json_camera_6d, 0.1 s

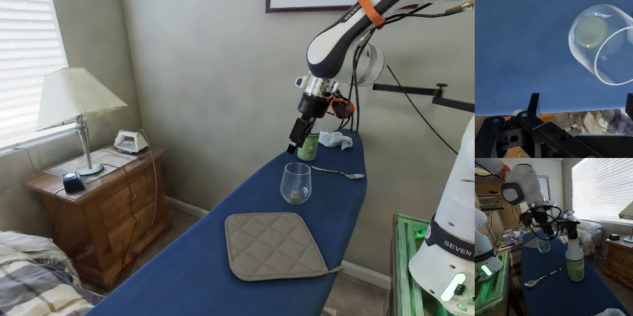R 169 -23 797, -29 88 38, -46 22 -86, 87. Camera 437, -1 -91 -42
{"arm": {"position": [0.169, -0.023, 0.797], "rotation": [0.841, 0.425, -0.337, -0.457, 0.221, -0.862], "gripper": 0.087}}

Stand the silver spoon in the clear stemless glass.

{"arm": {"position": [0.230, -0.025, 0.871], "rotation": [0.834, 0.470, -0.288, -0.460, 0.305, -0.834], "gripper": 0.087}}
